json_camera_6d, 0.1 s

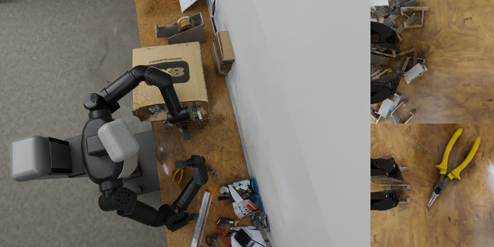R 66 276 1327, 0 24 97, -15 -96 24, 15. L -10 16 1376, 0 19 98, -98 18 -3, 48. Camera 1377, 0 -24 -97
{"right": {"position": [0.066, 0.276, 1.327], "rotation": [-0.989, 0.143, -0.036, -0.147, -0.960, 0.237], "gripper": 0.015}, "left": {"position": [-0.010, 0.016, 1.376], "rotation": [0.184, 0.964, -0.192, -0.983, 0.181, -0.032], "gripper": 0.048}}

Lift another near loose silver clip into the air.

{"right": {"position": [0.067, 0.270, 1.300], "rotation": [-0.988, 0.153, -0.035, -0.157, -0.958, 0.241], "gripper": 0.017}, "left": {"position": [-0.011, 0.017, 1.375], "rotation": [0.184, 0.963, -0.198, -0.983, 0.179, -0.041], "gripper": 0.003}}
